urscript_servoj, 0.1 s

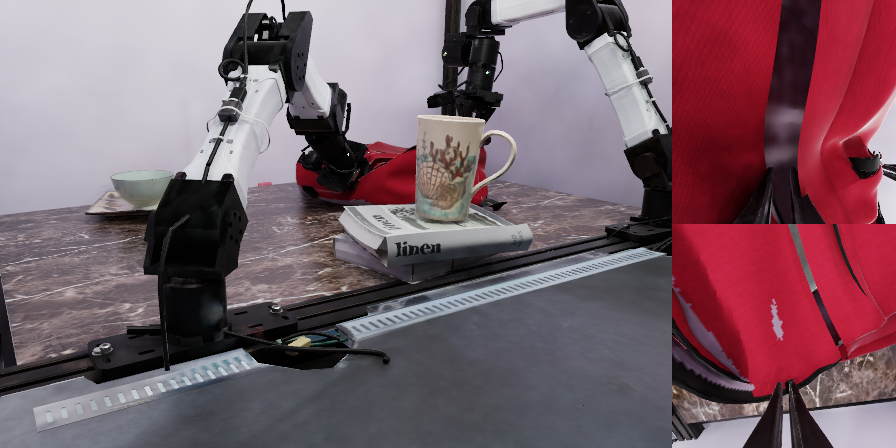R joints 7 121 114 -83 -9 -74, 407 -344 133, -1 17 -99, 98 -20 -4, 9. L joints -44 144 113 -10 12 -69, 446 -81 40, 38 -67 -64, 15 -64 76, 18. Camera -552 563 269, 83 -49 -25, -51 -86 -1
servoj([0.1233, 2.1064, 1.9965, -1.4428, -0.1568, -1.2946]) # right
rq_move(232) # right
servoj([-0.7755, 2.5136, 1.9673, -0.1662, 0.2110, -1.1983]) # left
rq_move(206) # left

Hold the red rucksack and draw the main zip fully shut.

servoj([0.1345, 2.1093, 1.9916, -1.4402, -0.1818, -1.2980]) # right
rq_move(255) # right
servoj([-0.7612, 2.5222, 1.9670, -0.1631, 0.1909, -1.2577]) # left
rq_move(179) # left
